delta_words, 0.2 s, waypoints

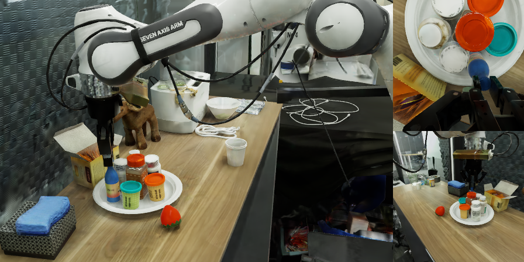R -206 454 876, 1 100 0, 12 0 -99, 14. Camera 569, 0 40 92, 100 0 0

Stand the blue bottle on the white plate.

R right 9 down 2 near 1 tipaway 0 close 14
